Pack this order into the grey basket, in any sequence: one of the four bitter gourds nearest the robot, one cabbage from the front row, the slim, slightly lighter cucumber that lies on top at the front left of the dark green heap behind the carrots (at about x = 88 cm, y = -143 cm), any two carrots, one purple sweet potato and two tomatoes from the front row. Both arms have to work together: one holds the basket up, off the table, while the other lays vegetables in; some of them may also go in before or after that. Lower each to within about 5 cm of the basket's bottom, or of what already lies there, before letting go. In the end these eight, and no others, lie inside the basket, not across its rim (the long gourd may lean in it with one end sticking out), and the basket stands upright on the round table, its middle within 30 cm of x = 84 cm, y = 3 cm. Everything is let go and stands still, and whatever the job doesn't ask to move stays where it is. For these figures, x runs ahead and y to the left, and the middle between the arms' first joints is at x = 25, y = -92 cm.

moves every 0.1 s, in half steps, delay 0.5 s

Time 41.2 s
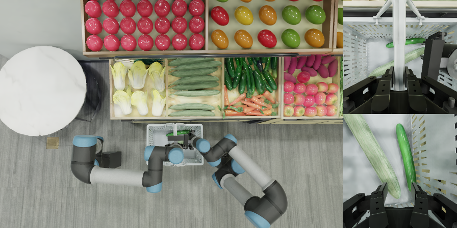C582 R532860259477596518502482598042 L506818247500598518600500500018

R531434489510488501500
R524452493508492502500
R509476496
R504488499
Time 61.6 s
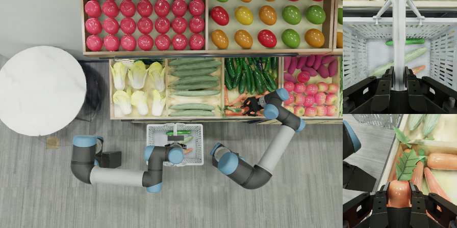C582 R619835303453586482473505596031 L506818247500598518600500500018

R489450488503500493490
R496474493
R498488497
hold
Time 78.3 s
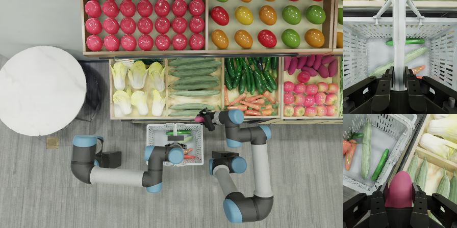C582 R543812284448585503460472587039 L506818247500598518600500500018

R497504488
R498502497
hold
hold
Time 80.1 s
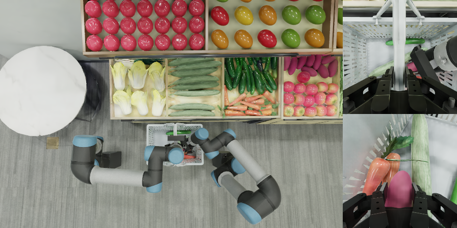C582 R521874238465588467454515588039 L506818247500598518600500500018

R500498500500500500516
R500498500500500500516
R500498500500500500511
R503482512500502500500
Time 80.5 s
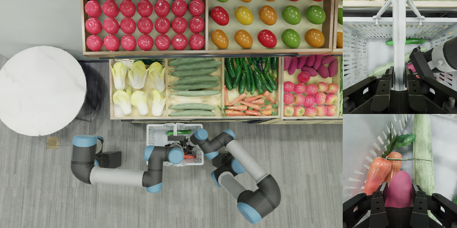C582 R522874238466588467454515588039 L506818247500598518600500500018

R508466523501506497500
R517438539502510496500
R524422547503514493500
R532402551503516493500
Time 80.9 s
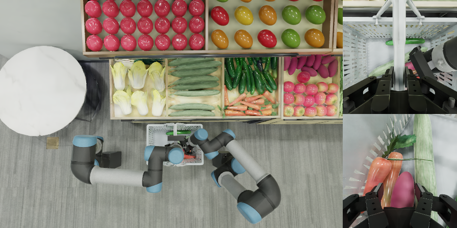C582 R522874238466588467454515588055 L506818247500598518600500500018

R536396550502518492500
R542390541503518493500
R545390535503518493500
R547396524501518494521
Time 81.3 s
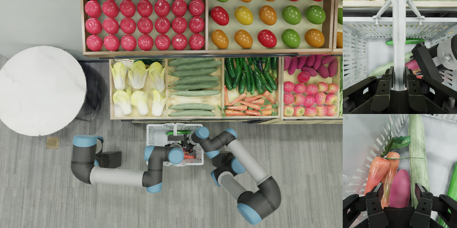C582 R524865244466589469459516590055 L506818247500598518600500500018

R546404518500516493521
R537428509501512494529
R528448505502508496517
R514476503500504500509
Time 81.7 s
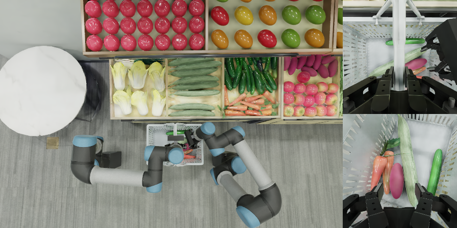C582 R531846251468591474470516594055 L506818247500598518600500500018

R507488503
hold
hold
hold
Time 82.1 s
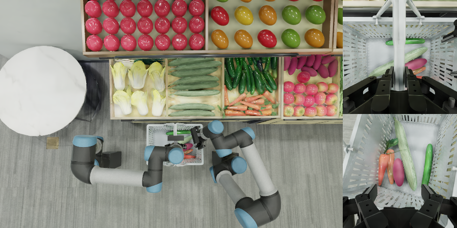C582 R538832253469592477478517596084 L506818247500598518600500500018

R502496511502504499500
R509494535501512497500
R522490572501524494500
R541486615501536490500
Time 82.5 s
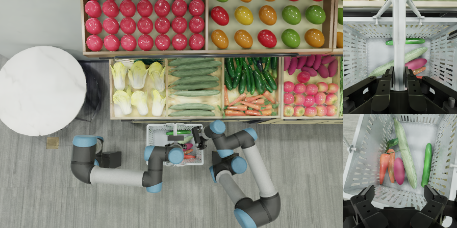C582 R539831254469592477479517596085 L506818247500598518600500500018

R563482648501546487500
R591480678500556486500
R623478697500566486500
R661480710499576484500
R701482709498582482500
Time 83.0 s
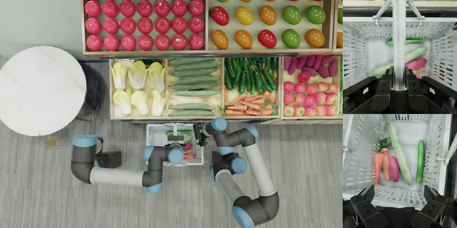C582 R542829265469593481492517598085 L506818247500598518600500500018

R741484702497588481500
R666490625498556487500
R689494609498558487500
R739496605498568487500
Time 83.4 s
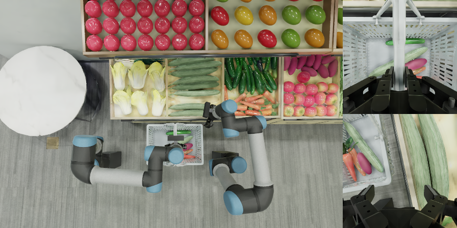C582 R563825299473596492532516593085 L506818247500598518600500500018

R712498589498560489500
R725500563497562488500
R768504544496570486500
R741502536497562488500
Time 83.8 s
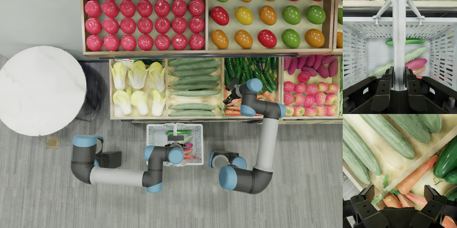C582 R596823326480598501568513572085 L506818247500598518600500500018

R740508505496558491500
R766510480495566489500
R735510480495558489500
R721512455495556489500
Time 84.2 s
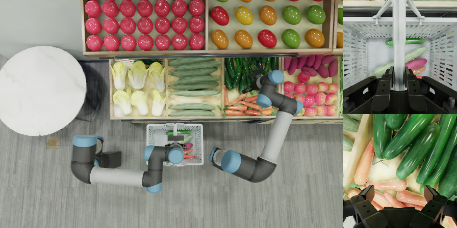C582 R644822341491599506594507534085 L506818247500598518600500500018

R736514428495558489500
R706512434496552491500
R679514423496546493500
R679516408496548493500
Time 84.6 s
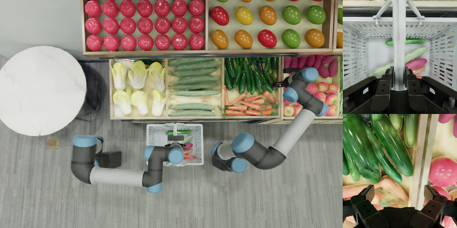C582 R691824340500600505600500494085 L506818247500598518600500500018

R722518375496558491500
R674518386496546491500
R624514409496534493500
R575510443498522497500
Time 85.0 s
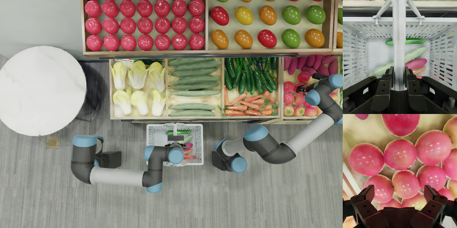C582 R723825329506600501594495467085 L506818247500598518600500500018

R534506475499510498500
R510504493
hold
hold
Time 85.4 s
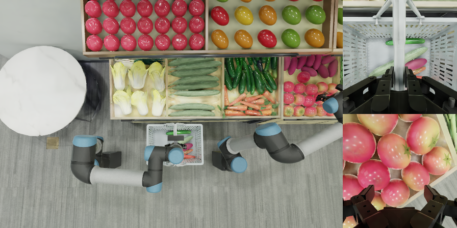C582 R757828308511599496578489439085 L506818247500598518600500500018

hold
hold
hold
R500514500
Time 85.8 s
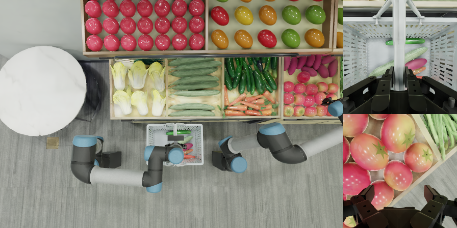C582 R761828305512599495576488436085 L506818247500598518600500500018

R503526501
R503532501
R504532499
R502532499
R503534498499500498500
R503534498
R503530498
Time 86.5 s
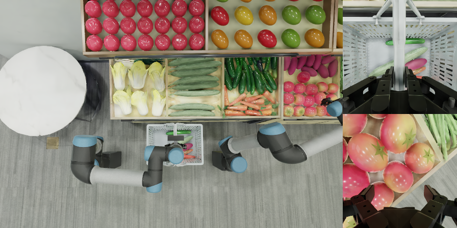C582 R762832305512599495576488436085 L506818247500598518600500500018

R500528500
R499530498
R499534498
R501532497
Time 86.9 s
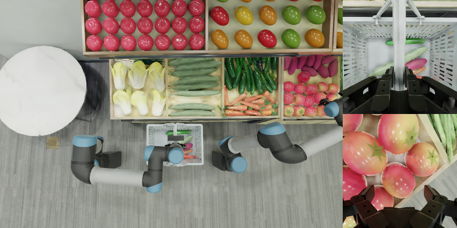C582 R763838305513599494575487436085 L506818247500598518600500500018

R502532499
R502534499
R501528497
R501514497
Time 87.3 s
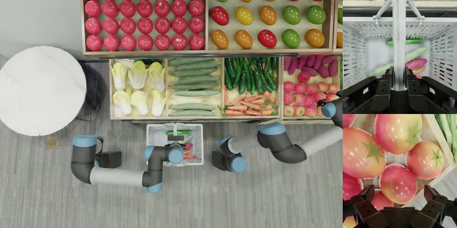C582 R763843305513599494575487436085 L506818247500598518600500500018

R501504497
R499502498502498499460
R499502498502498499460
R499500498500500500460
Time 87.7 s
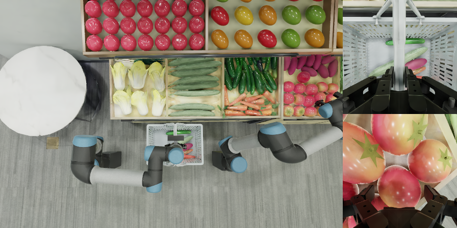C582 R763848305513599494576487436085 L506818247500598518600500500018

R502500499498500501460
R500500500500500500460
R500500500500500500460
R499500498500500500460
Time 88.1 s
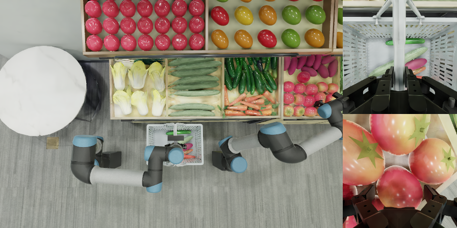C582 R763849305513599495576487436073 L506818247500598518600500500018

hold
hold
hold
hold
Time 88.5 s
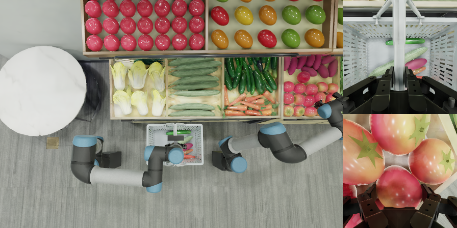C582 R763849305513599495576487436072 L506818247500598518600500500018

R500484500
R500468500
R499438498
R495418496500498500490
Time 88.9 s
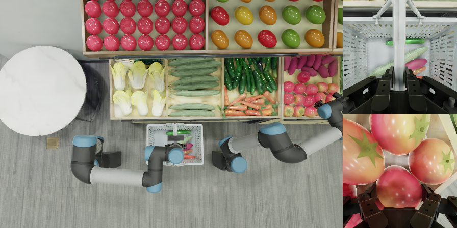C582 R763849305513599495576487436072 L506818247500598518600500500018

R483398490501490502490
R473394482502482503490
R469402480505478504490
R471412481505480504490
R478434486502486503490
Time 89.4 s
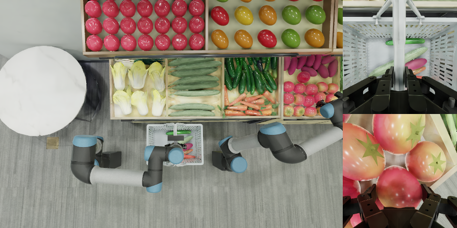C582 R763841305512599494576487437072 L506818247500598518600500500018

R482448488501490502490
R491472494
R496484498
R500492500
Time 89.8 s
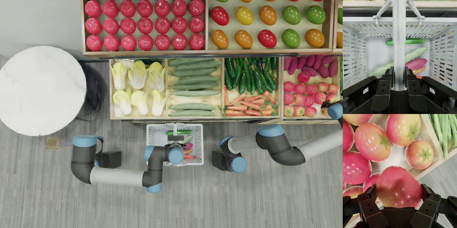C582 R758824301510599497584490446072 L506818247500598518600500500018

R500492500
R500494500
R501494502
R501496502
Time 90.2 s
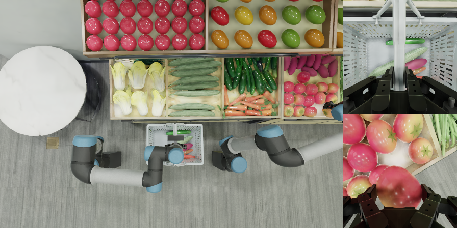C582 R755819300509600498586492449072 L506818247500598518600500500018

hold
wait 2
R491498508500498500490
R465496531503492501490
R424492563503484501490
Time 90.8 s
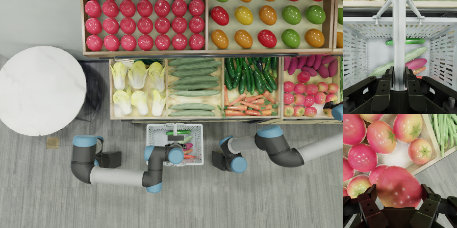C582 R755818300509600498586491449072 L506818247500598518600500500018

R378490594504476502490
R335486616505468504490
R291486626508462504490
R252484626508456504490
R215486614509452506490
R309490568505468504490
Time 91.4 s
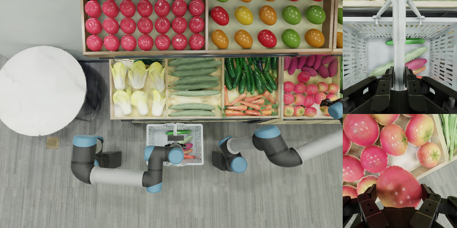C582 R744817309509600501590492456072 L506818247500598518600500500018

R292494548506464506490
R249496536506456506490
R278498529504462507490
R273500503504462507490
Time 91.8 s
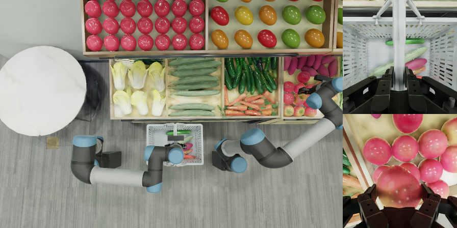C582 R702814331505600507598497481072 L506818247500598518600500500018

R243502475506456508490
R273502474504460507490
R282504449503460508490
R264512418501454509490
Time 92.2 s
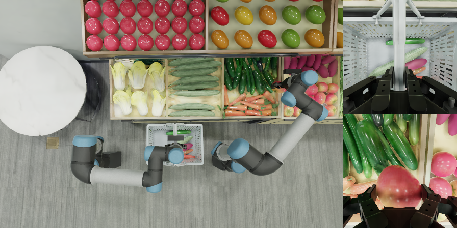C582 R660812339499599512600501506072 L506818247500598518600500500018

R293510425503458508490
R313512404503460508490
R309518373502456511490
R332516386501462509490
